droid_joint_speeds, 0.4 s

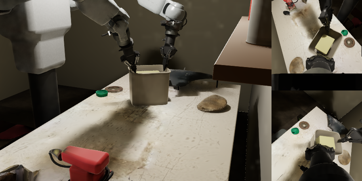R joints 40 79 -87 99 53 -25 -25, 384 209 159, 4 50 -86, 80 50 33, 0. L joints 131 39 -79 -77 -28 -17 67, 504 306 164, -8 -30 -95, -88 47 -7, 0. Camera 872 -959 505, -36 87 -33, 92 38 0

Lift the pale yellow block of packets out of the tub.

[-0.10, 0.12, -0.03, -0.15, -0.03, 0.03, 0.03, 1.00, 0.08, 0.01, 0.02, -0.07, 0.05, 0.06, -0.12, 1.00]
